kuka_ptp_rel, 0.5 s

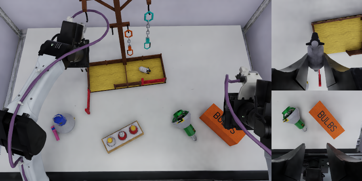R joints -6 68 79 -72 -3 -5, 235 -322 249, 49 1 -87, 1 -100 0, 47. L joints -16 123 114 -51 -7 -13, 489 192 144, 51 0 -86, 0 -100 0, 30. Camera 68 -35 899, 37 2 -93, 0 -100 -2

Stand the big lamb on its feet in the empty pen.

R: GRIP(48.2)
L: PTP_REL {A1 -1.48, A2 0.63, A3 -13.36, A4 16.16, A5 4.21, A6 7.31}
L: GRIP(0.0)
